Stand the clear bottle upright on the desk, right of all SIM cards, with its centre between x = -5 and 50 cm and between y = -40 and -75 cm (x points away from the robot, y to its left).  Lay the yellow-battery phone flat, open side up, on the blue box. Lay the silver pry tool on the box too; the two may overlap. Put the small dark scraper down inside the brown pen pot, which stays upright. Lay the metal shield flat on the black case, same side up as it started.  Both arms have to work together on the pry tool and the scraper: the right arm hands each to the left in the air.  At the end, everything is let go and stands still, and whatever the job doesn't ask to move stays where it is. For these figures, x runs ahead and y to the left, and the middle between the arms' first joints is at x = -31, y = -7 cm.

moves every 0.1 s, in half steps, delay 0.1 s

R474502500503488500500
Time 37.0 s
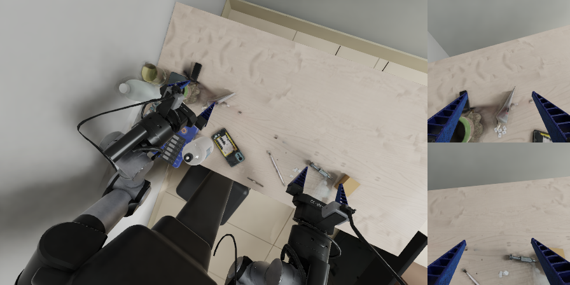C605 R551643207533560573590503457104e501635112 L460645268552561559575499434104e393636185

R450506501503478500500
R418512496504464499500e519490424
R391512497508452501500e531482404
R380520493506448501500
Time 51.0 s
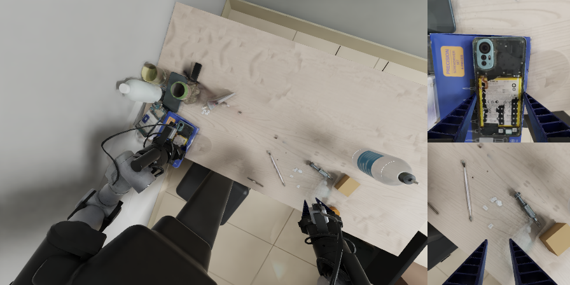C605 R547676176487591540593498536036e543604087 L421689221511597520589499454074e366628168

R403552551489486499500 L494506499e484492512
R414556542491488502495 L497502500500500500514e482492516
R432562533491492502495
R462556517493496501500 L497500500501500502513
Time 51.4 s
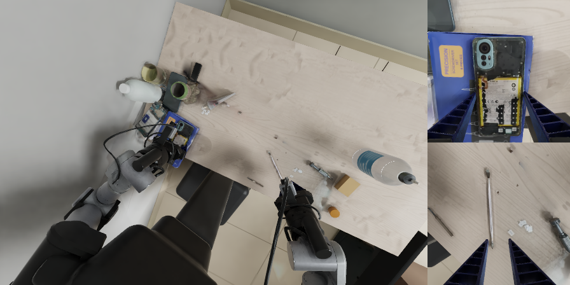C605 R530688185485594532590500543031e541613099 L420689221511597520589499454086e365628169

R484544505 L496502498
R498524501 L498502497
R496508501 Le492496509
R497502500 Le493496511
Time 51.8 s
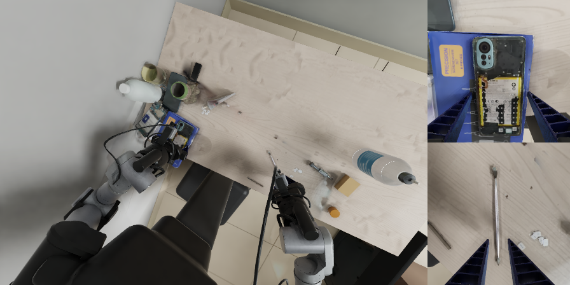C605 R529693186485594530590500544031e538617103 L420689221510597520589500455089e364627169

R496502501e492508499
R496502501e492508499
hold
hold
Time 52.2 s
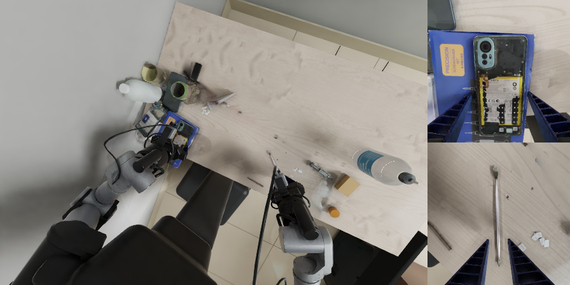C605 R528693186485594530590500544031e537617103 L420689221510597520589500455089e364627170

hold
hold
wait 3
R502506499500498500495 L511478507498498497500
R502512499500498500495 L520456515498494494500
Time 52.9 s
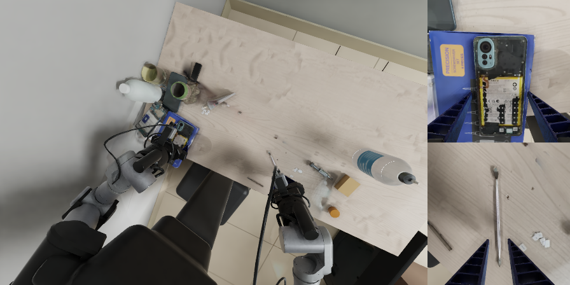C605 R528694186485594530590500544029e537618103 L420688220511598519589499455089e365628172

R500516500500500500493 L555448528498480481477
R497516500500500500495 L587452530492468468477e541522536
R499508498500500500476 L598446535489468457470e532514538
R499502498500500500478 L594438536490472455480
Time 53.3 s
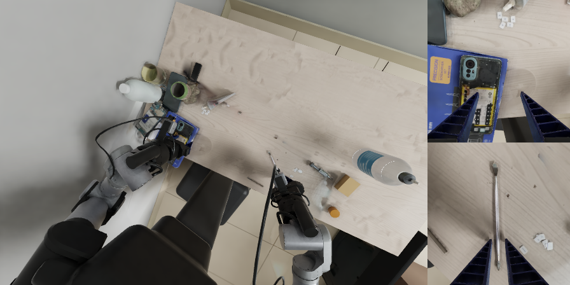C605 R529696186485594531590500544009e537618103 L437677226528594517593477473058e371631177

R499500498500498500492 L587426533490478449482
R499500498500498500495 L583416531491488443491e498498514
R496478501498502501495 L573410532494494444493e481492518
R494456502500502503495 L565410531495498445500
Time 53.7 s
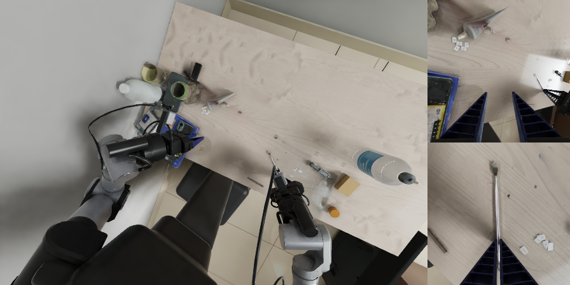C605 R528695185484594529590502543006e537618104 L456659231563577514578439485040e375632180

R471432528503510508495 L558412526496500447500
R448424541500520513495 L553418525496502450500
R422420556502524519495 L538440519496502462500e496498511
R417424563502530522495 L525458516497500474500e487494513
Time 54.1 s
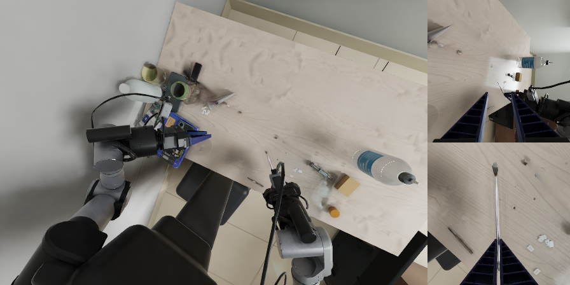C605 R518681192480593531595511530006e536619109 L468642236586549511550415486038e375633180

R411426562502530522495 L509484505499502488500
R413424561502528522495
R414424560502528522495
R416426561502530522495
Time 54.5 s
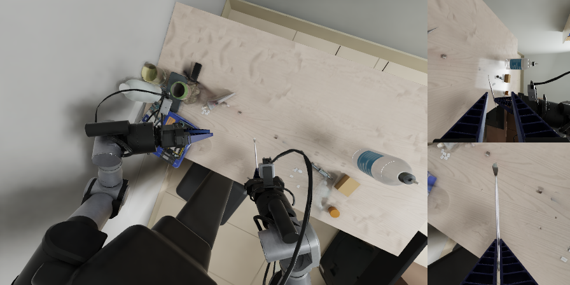C605 R500667203472589536596527506006e531622123 L469640236589545510546412486038e373632182

R416426561502530522495e484494574 Le482492506
R414426560500530523495e490484574 Le479490509
R418432554500526520495 L499504498
R423438548501524517495
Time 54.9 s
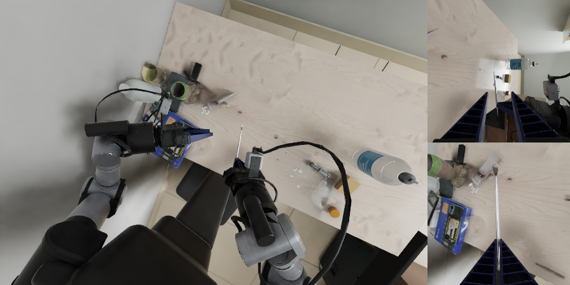C605 R482652215467584543589543483006e527622136 L469640237589545510546412486038e372631183

R444454536500518513495e493480549
R461466525501510507495e512474534
R487486513
R497496505
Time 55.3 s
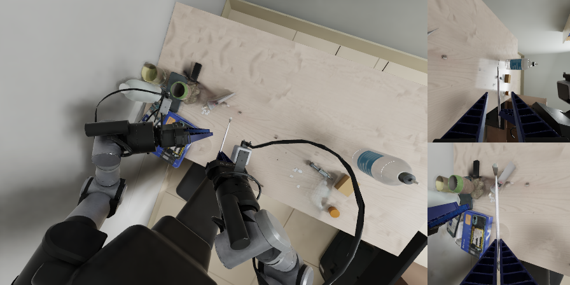C605 R473645221466582546584549474006e524619144 L469640237589545510546412486038e372631183

hold
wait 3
L516508500
L530516502
L544518501
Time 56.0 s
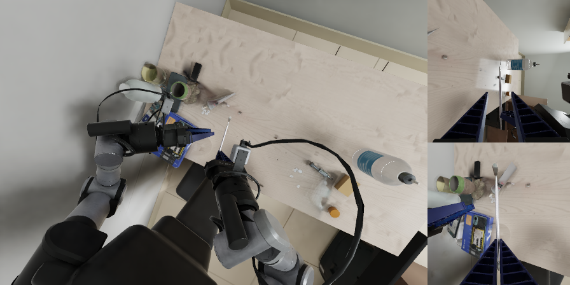C605 R473645221466582546584549475006e524619145 L471642237589545510546412486038e373631183

L550522502
L541518501e514502514
L531512501e502498516
L514508502501500502480
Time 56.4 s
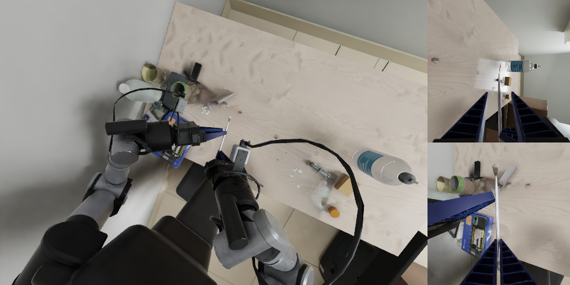C605 R473645221466582546584549475006e524619145 L480646237589545510546412486038e377633185

L506500501501500502480
L501498502500500500472
L502496499502500499481
L500498500502500499495e491496507
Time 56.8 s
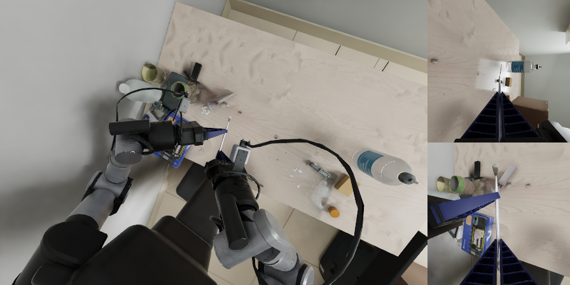C605 R473645221466582546584549475006e524619145 L480646237589545510546412486005e377632186

Le491496507
hold
hold
hold
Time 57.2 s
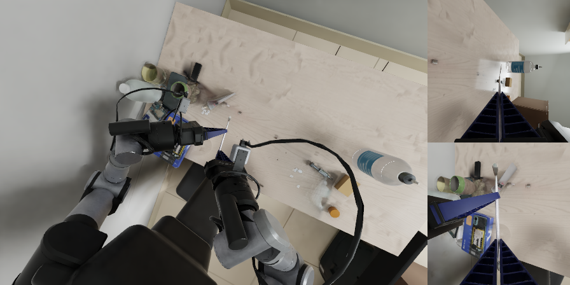C605 R473645221466582546584549475006e525618145 L480646237589545511546412486005e376632186

R500500500498500501521
R500500500498500501521
R509478488500500500519e536474500
R514456476501500502507e553462499
R533476458507480492506
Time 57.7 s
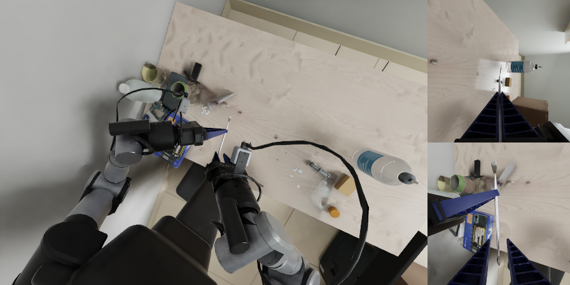C605 R475641218466582546583549474030e530616143 L480646237589545511546412486005e375632186

R546504441507462487500
R550542438506456482500 L482514506511498501496
R547564440508452481500e549484426 L463528514524496501496
R543574435505450481500e543482428 L433550522535494503496
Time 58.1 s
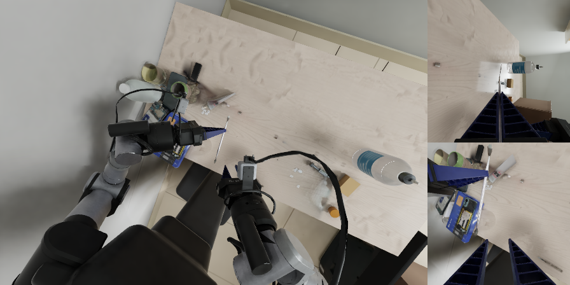C605 R484647206462584539592538507034e539612132 L477648239588544515546414478005e372631181

R545574437507448479500 L414560527542492505496e444476425
R542574437506448482500 L397572525540490515496
R543576435505450481500 L389574521539490520496
R545576437505450481500 L383570513531490529496
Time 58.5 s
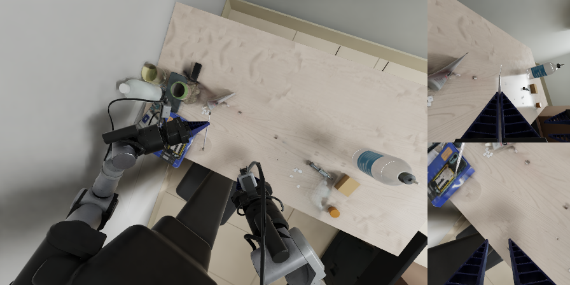C605 R494663193462588529586522547034e545609119 L457661244584542534554430454005e362626168

R545574437505448481500 L381570507521488537496
R546574436505450481500 L386554498510488545496
R545576437505450481500 L390548487496486554496
R541578442504454482500 L406532484491488553496
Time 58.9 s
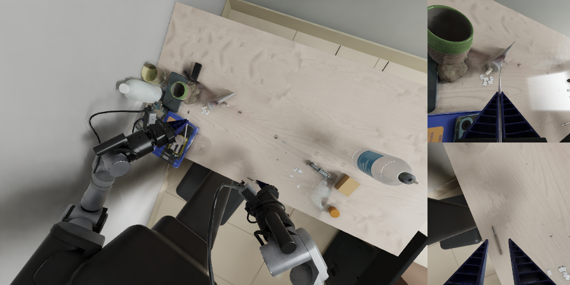C605 R503678181466592520562506578034e547607109 L432675244561566544579456456005e358621159

R536580446505458483500 L418524483485488552496
R521570466503478490500e486514473 L422520482484486551496
R508558481499496498500e482524486 L426518484485488550496
R498528497 L439528484485490542496e508516542
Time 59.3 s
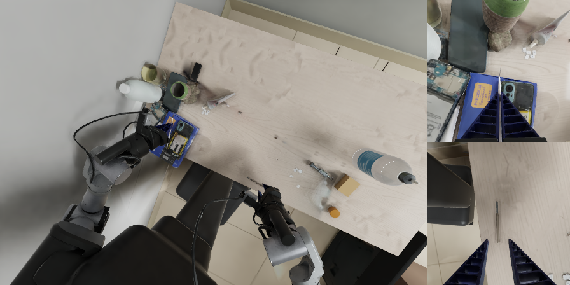C605 R508692174469594516546500589034e547607104 L413681239525589539594487469005e359622161

R500510497 L450536488487492535496
L474538493492496519496
L497534500
L500520500500500500518
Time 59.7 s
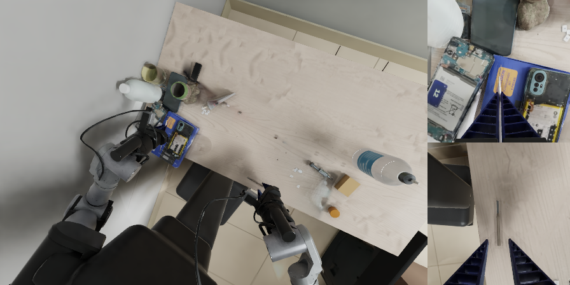C605 R508693174469594516546500589034e546609104 L406688238510593534596500473005e360624166

L502506499500500500518
L500502500500500500512
hold
hold
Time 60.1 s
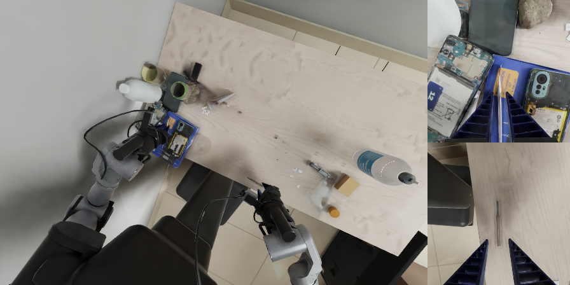C605 R508693174469594516546500589034e545609104 L407689238510593534596500473021e361625166

hold
R500506500500500500492 L508480504
R502512499500500500492 L516460508499500496500
R502516499500502500491 L553448506496500478505
R502516499500502500495 L580446498493498465505
R500508500498500501477 L598444492491496459506
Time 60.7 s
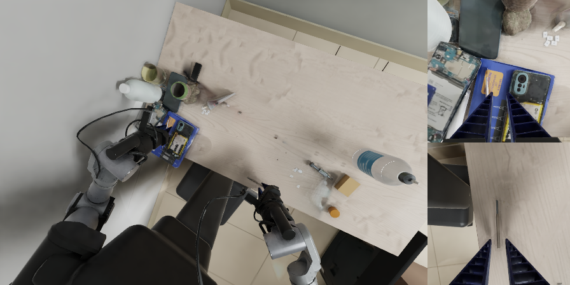C605 R508696174469594516547500588022e545610104 L417680237523592530595485473026e363626169

R500502500499500498478 L604446487488496456500
R502500499499500498492 L604440487486502460505e513510536
L601436487483508465500e509506557
R500480500 L595430489483516472500
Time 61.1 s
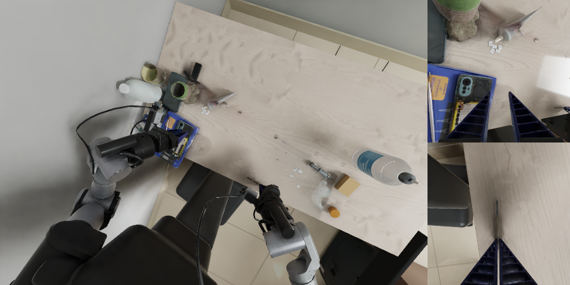C605 R508696174469594516547500588005e545609104 L440668232551584518585454476032e367629177

R500460503501502502500 L591428490483522478500
R492432532510506513496 L591422492482528484500e529490622
R485418550512508521496 L589420494482530486500e532474635
R482412570517512528496 L585420492481534489500
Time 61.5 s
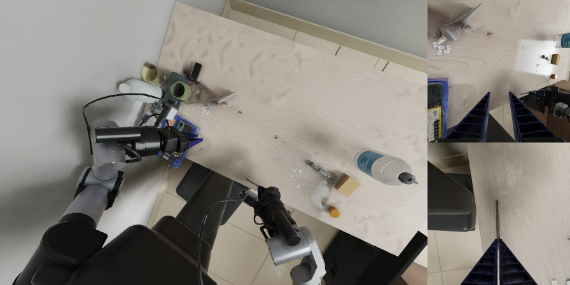C605 R505685178461590520550502586005e547607103 L459652229564577494572438469032e375627198

R476412580520516532496 L585418489481536492500
R477416581522518534496 L579420494482536494500e567444615
R475416581523518536496 L572426494483536495500e562432604
R473416579520518535496 L550450499489524499500
